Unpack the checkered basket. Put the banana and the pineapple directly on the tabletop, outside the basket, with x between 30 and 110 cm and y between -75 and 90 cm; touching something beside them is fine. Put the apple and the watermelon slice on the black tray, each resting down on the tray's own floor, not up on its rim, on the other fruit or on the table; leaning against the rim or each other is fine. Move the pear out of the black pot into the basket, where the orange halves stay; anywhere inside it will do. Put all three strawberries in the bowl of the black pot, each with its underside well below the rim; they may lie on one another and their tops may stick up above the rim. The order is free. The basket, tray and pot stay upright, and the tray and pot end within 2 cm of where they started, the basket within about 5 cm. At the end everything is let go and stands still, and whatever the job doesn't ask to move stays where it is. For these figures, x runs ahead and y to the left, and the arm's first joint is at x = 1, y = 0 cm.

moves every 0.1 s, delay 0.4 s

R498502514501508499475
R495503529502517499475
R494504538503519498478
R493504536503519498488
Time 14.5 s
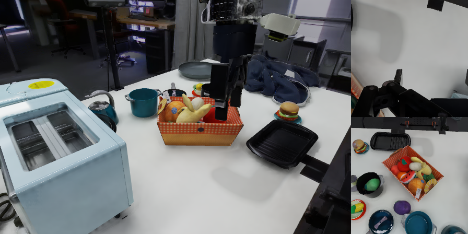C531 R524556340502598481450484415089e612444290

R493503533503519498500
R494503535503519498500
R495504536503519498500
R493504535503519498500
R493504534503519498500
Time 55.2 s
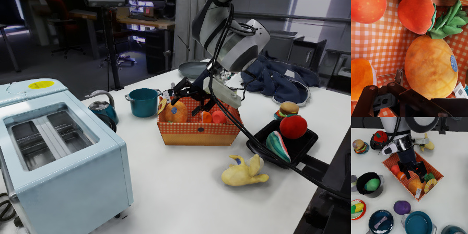C531 R499594411440579511421442480088e564472316

R494506501
R495507502
R497506502
R498503502
hold
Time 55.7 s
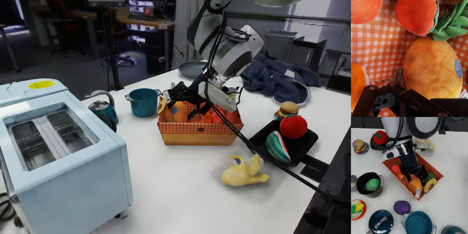C531 R497597412440579511421442480088e562474317

R499500501500500500460
R499501500500500500460
R499501500500500500460
R499501500500500500460
R499501500500500500460
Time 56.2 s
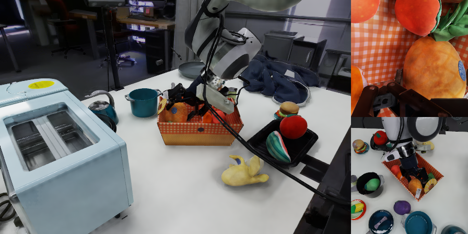C531 R496598412440579511421442480086e561476317

R500501500500500500460
R500501500500500500460
hold
hold
R505483499
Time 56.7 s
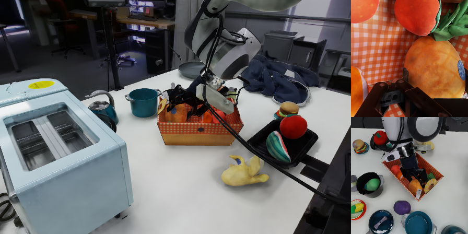C531 R496598412440579511421442480072e562474317

R509465498
R513451496
R514453494
R514460494
R513460495
R508474496
R505492497
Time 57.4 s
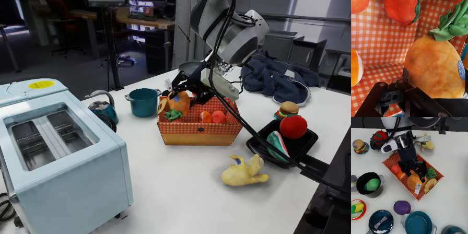C531 R499582412439578511421442479072e569467314

R501506499
R499502500
R499497500
R502499499
R502501499
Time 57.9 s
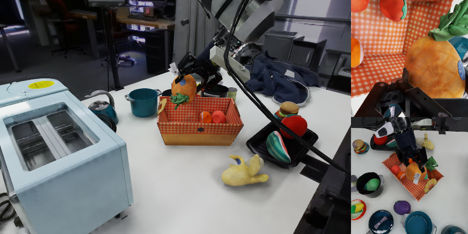C531 R503573411440579511421443480072e577460311

hold
hold
hold
hold
R501492487
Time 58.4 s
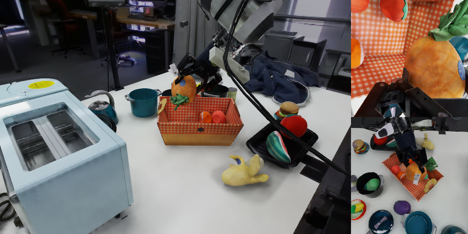C531 R503572411439579511421442480072e578459309

R503485474500499499490
R506488464500496491490
R507498464500493484490
R506506466500493483490
R505505466500494486490
R509505466500495487490
R508505466500495487490
R505509466500494487490
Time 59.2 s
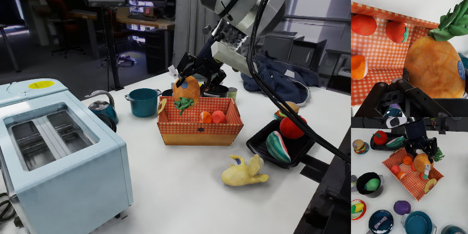C531 R504569395453588506415456472072e585453304

R505512467500494487490
R506516471500494486490
R505519472501494485490
R504525478501495487490
R503529482501496490490
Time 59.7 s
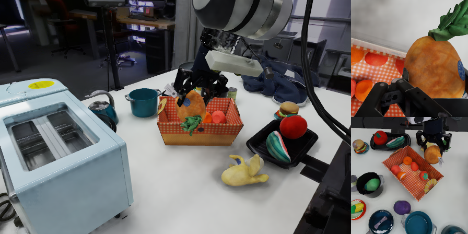C531 R508574377474597501411476462072e588451299

R501529489500497493490
R500526494500497495490
R499521498500498496490
R499512500
R497509499
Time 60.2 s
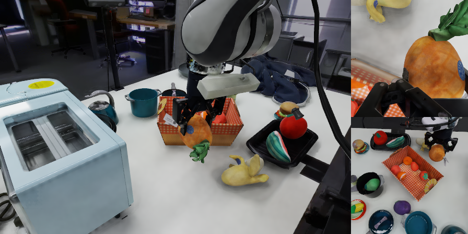C531 R510587365495600500412496454072e581453295

R498510500499499500490
R500513501
R498511502
R497508500
R498508500
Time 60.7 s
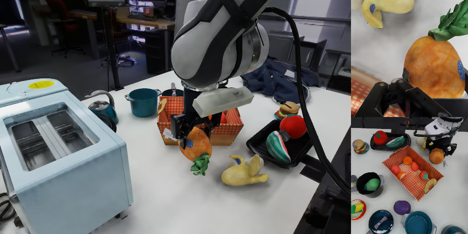C531 R510594364499600500413499452072e574457294

R499509501501500499490
R499509501
R498505500
R498502500
R498501501500500501517
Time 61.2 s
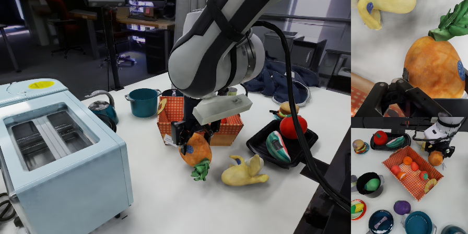C531 R511598364500600500413500451072e571459295

R499501501499500501517
R499501500499500501517
R499500500500500500511
hold
hold
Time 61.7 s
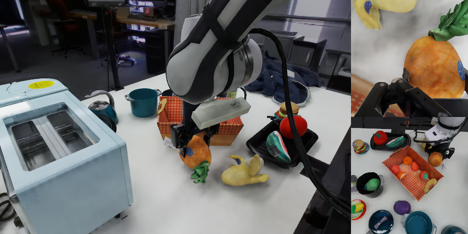C531 R510600364500600500413500451077e570460294

R501501502
R501501501
hold
hold
hold
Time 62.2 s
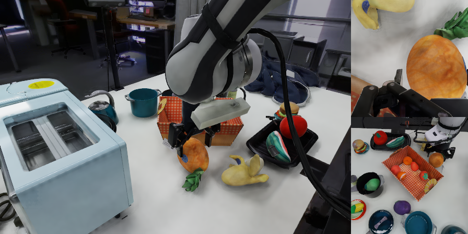C531 R510599364500600500413500451088e570460295

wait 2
R501475501499504500500
R501451503499507500500
R504436510497512500500
R509442519497516499500
R512466528499512498473
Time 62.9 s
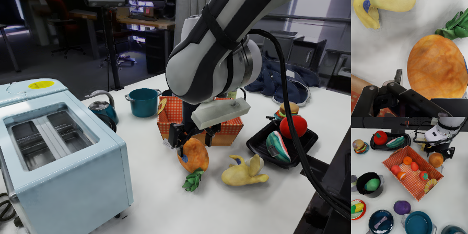C531 R510598365500600501412500453088e572459295

R508479527499508499473
R510492529499506500476
R510495534499506500486
R509499534499505499500
R508502532498504499500
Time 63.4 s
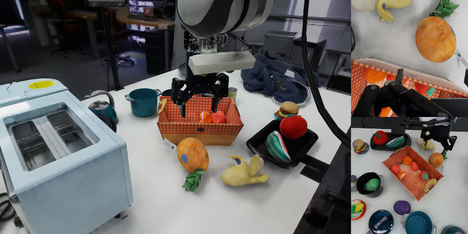C531 R513574374500600498404499473076e582453297

R508504532498504500500
R509504533499505501500
R509504533499505501500
R508505532499504500500
R507505534498504500500
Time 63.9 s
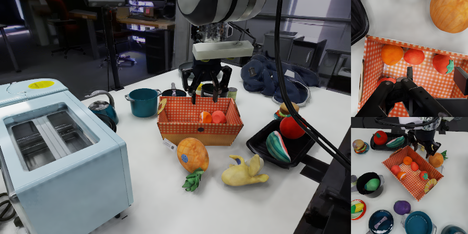C531 R519574392501600496402500482062e576458303

R507504534499504500500
R508503533499504501500
R508504532499504500500
R508504533498504500500
R508504535498504500500
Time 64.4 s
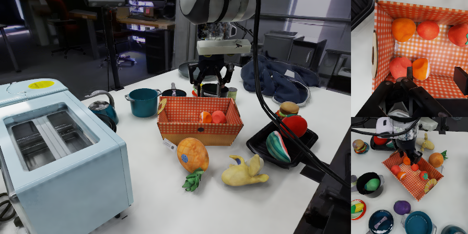C531 R524576410500600496400500491062e570465312

R508504534499505501500
R508504533499505501500
R507504532499504500500
R507504534498504500500
R507503532499504501500
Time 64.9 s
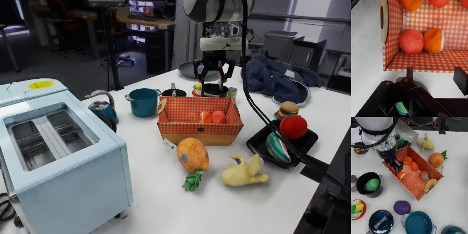C531 R529578427500600494400500500062e567475323

R506502526499504501500
R504501520499503500500
R499500510
R500501510
R502500509500501501500
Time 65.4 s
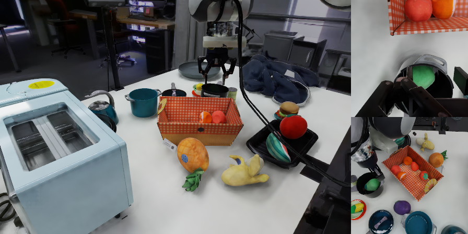C531 R534581443499600494400500508062e567485335

R503500511500502501500
R502500509
R500500507
R500500506499501500500
R501500507
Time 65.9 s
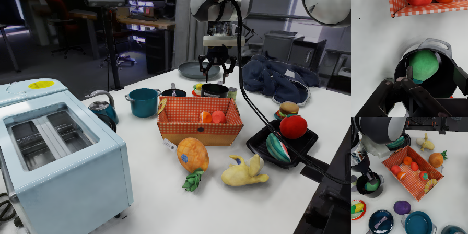C531 R536582449499600493401500510062e569490341

R501500507499501501500
R500500504
hold
R498498500
R499498500
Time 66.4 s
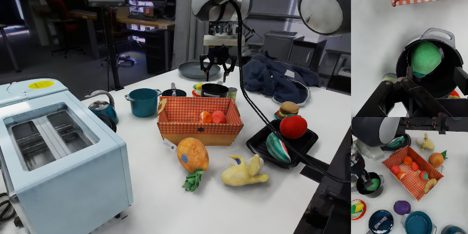C531 R536582453499600493401500512062e570494344

hold
hold
hold
hold
hold
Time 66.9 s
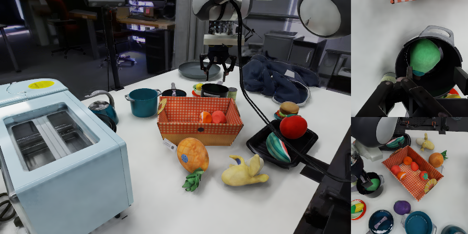C531 R536582453499600492401500512062e571495345

R499513500
R499526499499500500500
R500524501
R500518501
R499511500
R499516498
R500516500
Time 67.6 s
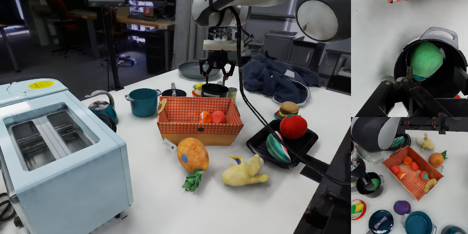C531 R536590453499600491401500512062e570497346

R500510500
R500507500
R500508500
R500509500
R500507500
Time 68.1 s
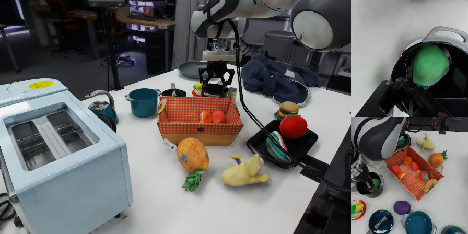C531 R536596452499600491401500512062e570500347

R500507500
R500505500
R500503500
hold
R500500500500500500460
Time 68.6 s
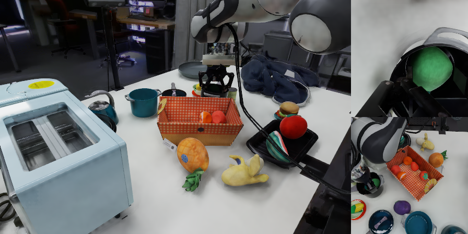C531 R536600452499600491401500512062e569501347

R500501500500500500460
R500501500500500500460
R500501500500500500460
R500501500500500500460
R500501500500500500460
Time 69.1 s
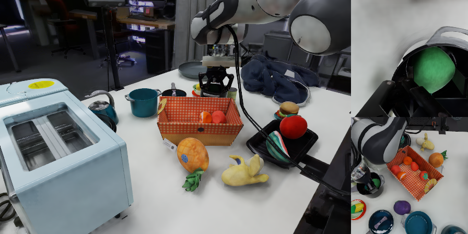C531 R536600452499600491401500512050e569501347

R500484500
R501466500
R500452499
R501452499
R501459499
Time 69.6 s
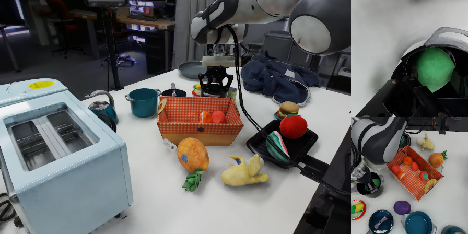C531 R536600452499600491401500512049e570500346

R500460500
R500473499
R501490500
R502504501
hold
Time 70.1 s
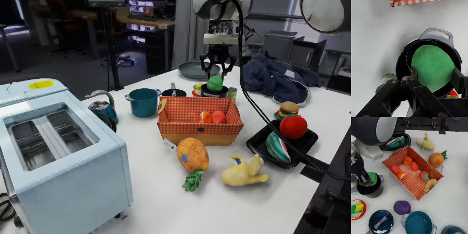C531 R536577452498600491401499512049e572493345

R499496500
R499496500
hold
hold
hold
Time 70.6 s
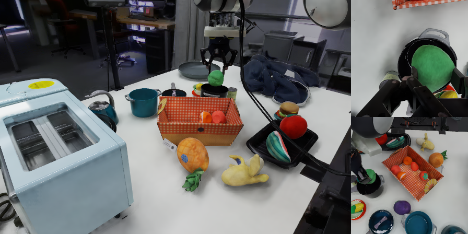C531 R536575452499600491401500512049e572492345

R491499489501505499490
R481498478501510499490
R474496470502511499490
R477496472502511499490
R481497475501511500490
R480498474501511500490
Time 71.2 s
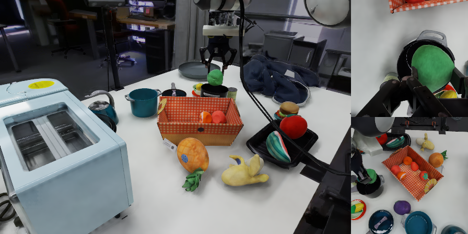C531 R532574448499600492402500519049e571489342

R478497473502511499490
R477497472502510499490
R478499473501511499490
R479500474501512500490
R480504475502513499490
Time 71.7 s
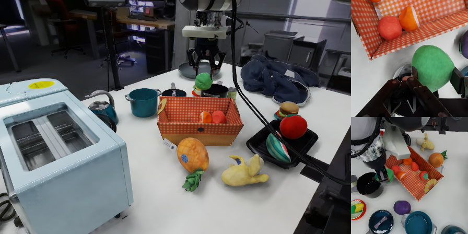C531 R520572434499600494408501539049e566481330

R478506474502514499490
R480514476502514499490
R482518479502513500490
R487526483502511500490
R488530486501509500490
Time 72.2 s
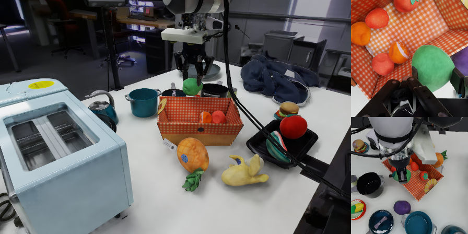C531 R508573421499600497419501559049e562477320

R493531492501508500490
R496526497501506500490
R498520498501504500490
R497510498
R498510499
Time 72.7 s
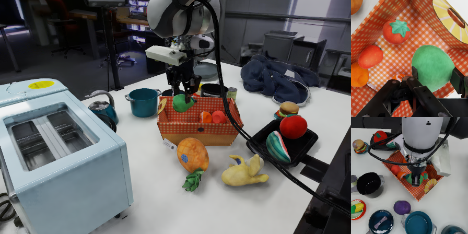C531 R501586412500600499432501573049e557479314

R499510500
R499513500500501500490
R499511500
R498507500
R499506500
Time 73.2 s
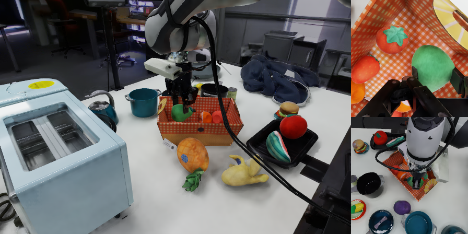C531 R501593412500600500435500576049e555482315

R500508501
R499508500500501501490
R498505500
R499502500
R499500500500500500515
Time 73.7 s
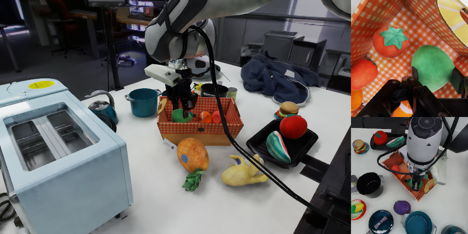C531 R501598412501600500436501576049e554484315

R499501500500500500515
R499501499500500500515
R500501499500500500509
hold
hold
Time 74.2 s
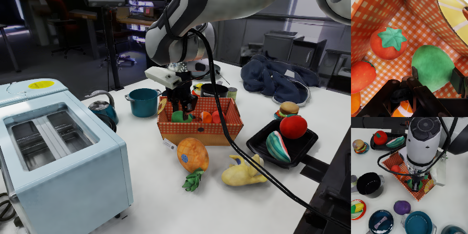C531 R500599412500600500436500577055e554485316

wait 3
R500476500500498501500
R500452500500496502500
R502436496498490503500
R504440493497485504500
R505463491498483505500
R505476488499482505500
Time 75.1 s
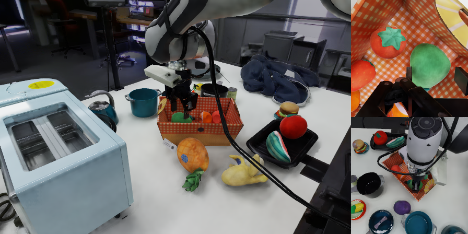C531 R500590412499600501434498575064e556481315

R507500483499482505500
R507515481499483506500
R508526481498485505500
R506523485499488505500
R503515489499490504500
